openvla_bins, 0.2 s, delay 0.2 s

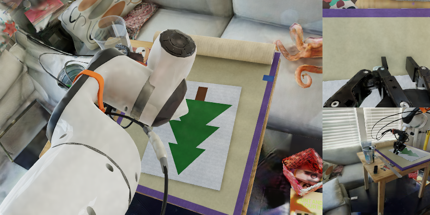R -35 18 836, -19 39 90, 36 -83 44, 35. Camera 724, -22 -52 -82

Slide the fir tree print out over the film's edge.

129 129 131 128 128 128 100
